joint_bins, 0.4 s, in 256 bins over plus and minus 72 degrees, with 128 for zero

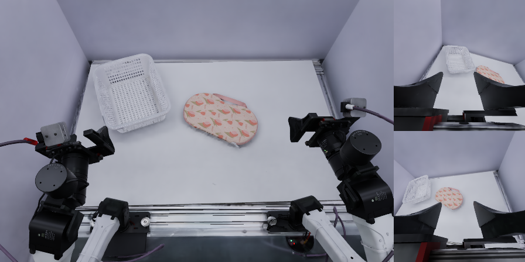R joints 15 28 57 -36 7 12, 208 -262 353, 98 14 -15, 11 -98 -19, 87. L joints -12 17 58 -41 -20 -14, 161 324 367, 99 14 -4, 14 -96 23, 87. Camera -167 42 954, 49 0 -87, -1 -100 0

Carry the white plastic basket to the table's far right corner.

107 145 114 140 91 144 255 100 157 128 130 102 147 255
